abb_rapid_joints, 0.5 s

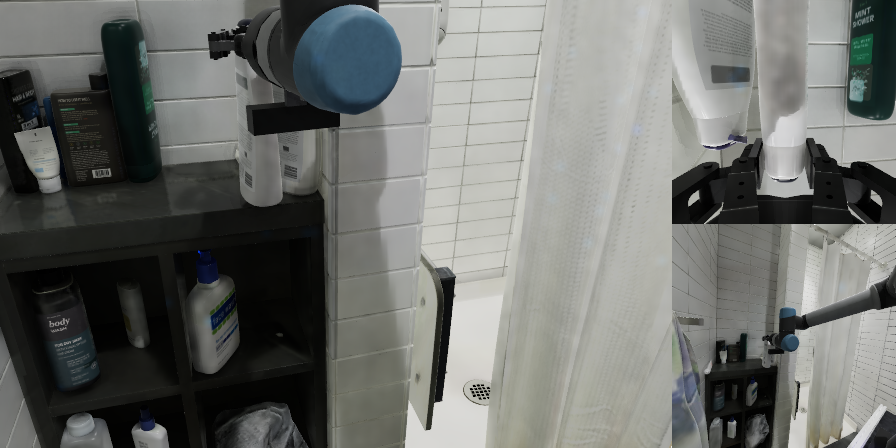R joints -160 -76 96 -16 -247 1, 635 269 506, 100 -6 -5, 6 100 0, 29. Camera -4 467 585, 81 -39 -44, -43 -90 0
MoveAbsJ [-160.1,-76.5,96.0,-16.3,-246.9,1.2], vmax, fine, tool0;
g_MoveTo 28.9;

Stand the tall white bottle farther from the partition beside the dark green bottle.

MoveAbsJ [-154.9,-59.6,71.4,-7.7,-232.4,2.4], vmax, fine, tool0;
g_MoveTo 0.1;
